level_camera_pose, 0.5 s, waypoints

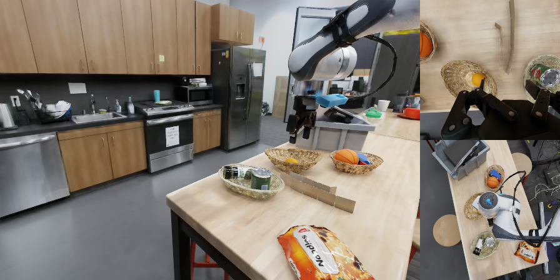R 329 236 701, 0 100 -1, -79 0 -61, 89. Camera 403, 0 32 95, 100 -1 0
R582559425500600499421500439089

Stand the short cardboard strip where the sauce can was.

R583559425500600500421500439088
